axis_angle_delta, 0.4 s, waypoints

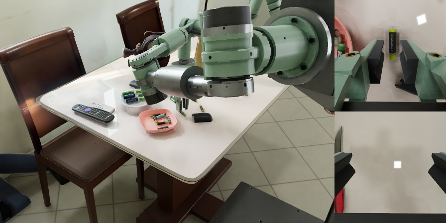R 401 -445 116, 26 1 -96, 1 -100 -1, 75. L 404 -21 37, 0 0 -100, -36 -93 0, 19. Camera -232 934 777, 50 -67 -55, -80 -60 0

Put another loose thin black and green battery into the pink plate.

right rotation: 0.36 -0.61 -0.70 0.1
left position: -0.1 -0.1 -1.9; rotation: 0.35 -0.23 0.91 0.2; gripper: 2.0
